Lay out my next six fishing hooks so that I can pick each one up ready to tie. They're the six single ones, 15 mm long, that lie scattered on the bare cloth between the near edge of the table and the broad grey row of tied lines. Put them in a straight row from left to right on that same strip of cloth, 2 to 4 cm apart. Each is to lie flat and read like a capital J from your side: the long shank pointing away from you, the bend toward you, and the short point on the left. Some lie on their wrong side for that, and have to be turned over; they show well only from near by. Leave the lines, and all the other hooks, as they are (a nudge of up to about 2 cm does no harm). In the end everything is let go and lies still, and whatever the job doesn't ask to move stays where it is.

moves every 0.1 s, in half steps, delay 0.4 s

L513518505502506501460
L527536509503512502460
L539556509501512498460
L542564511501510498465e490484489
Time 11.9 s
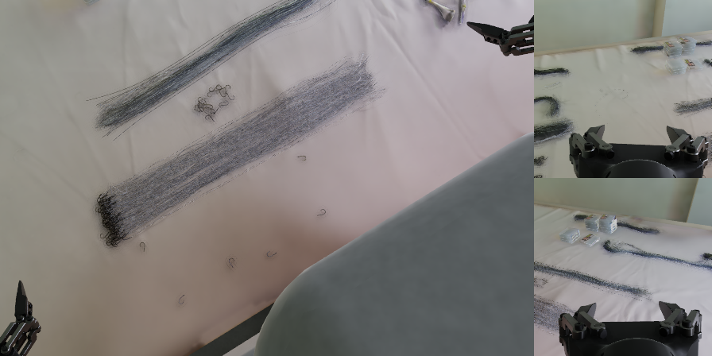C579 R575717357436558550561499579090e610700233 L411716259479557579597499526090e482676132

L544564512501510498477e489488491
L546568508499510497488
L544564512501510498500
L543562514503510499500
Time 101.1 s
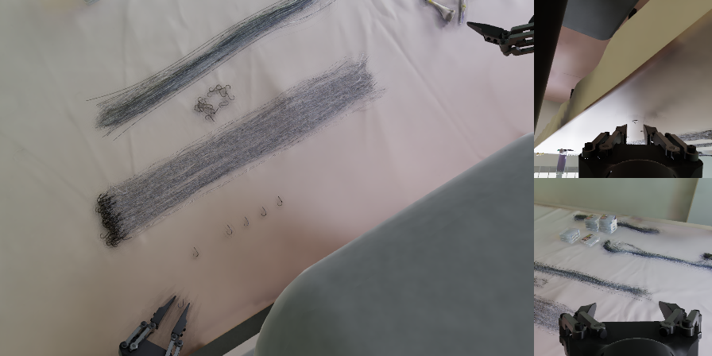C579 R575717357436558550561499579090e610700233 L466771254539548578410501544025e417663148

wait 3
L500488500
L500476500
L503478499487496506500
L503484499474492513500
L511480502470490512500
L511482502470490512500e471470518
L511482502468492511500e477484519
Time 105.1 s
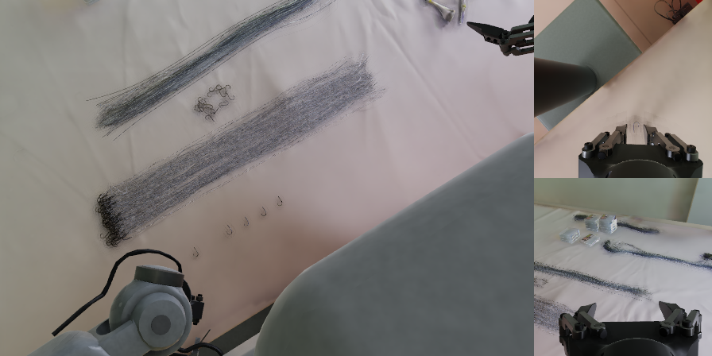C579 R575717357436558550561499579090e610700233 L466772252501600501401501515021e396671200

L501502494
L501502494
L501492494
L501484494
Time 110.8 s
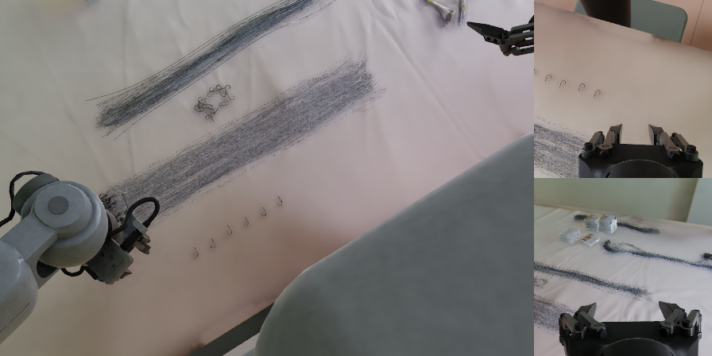C579 R575717357436558550561499579090e610700233 L447760267515598488437500423040e389653209

L454490492498486496500
L460490493498486496500
L462488489497484494500
L449488491496484495500
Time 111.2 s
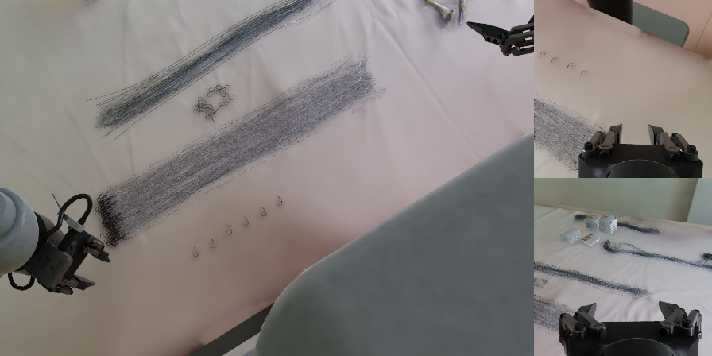C579 R575717357436558550561499579090e610700233 L434756263523597487449500414040e388648198

L463492492496488495500
L476494498499492497500
L480496495499490497500
L483494497498488496500
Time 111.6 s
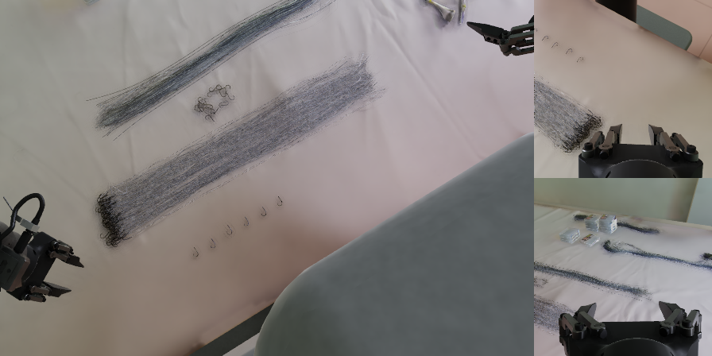C579 R575717357436558550561499579090e610700233 L427753261528595487457500410040e388645192

L480496498498490496500
L484496500499492497500
L486498496499492497500
L488496497499492497500
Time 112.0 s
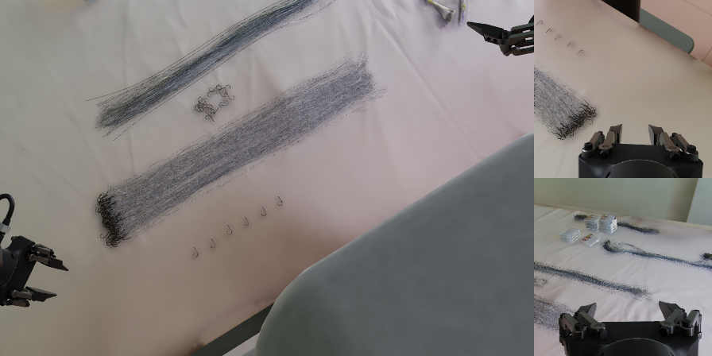C579 R575717357436558550561499579090e610700233 L423752260531594488464500407040e389644190

L485496498499492497500
L487496499499494497500
L491498499
hold
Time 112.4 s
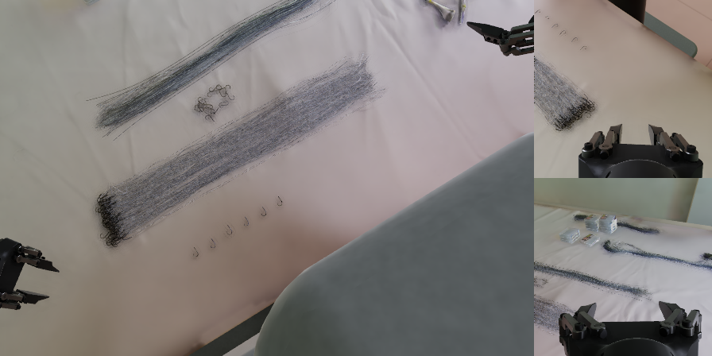C579 R575717357436558550561499579090e610700233 L420752259534594489469500405040e389643188

hold
hold
hold
hold
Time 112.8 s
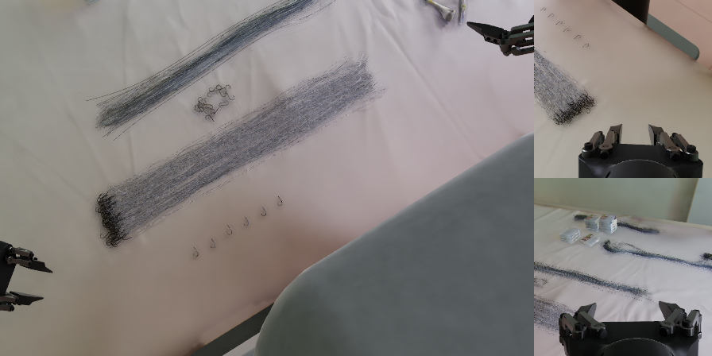C579 R575717357436558550561499579090e610700233 L419751259535593490471500404040e389643187

hold
hold
hold
hold
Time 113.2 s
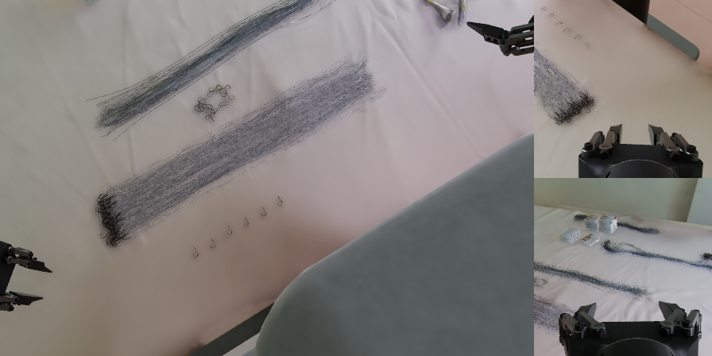C579 R575717357436558550561499579090e610700233 L418751259535593490471500404040e389643187

hold
hold
hold
hold
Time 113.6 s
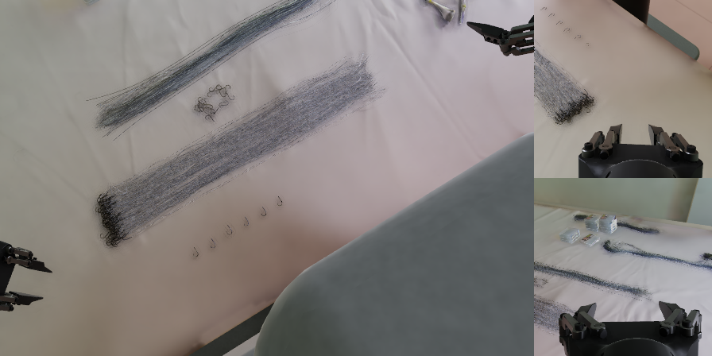C579 R575717357436558550561499579090e610700233 L418751259535593490471500404040e389643187

done
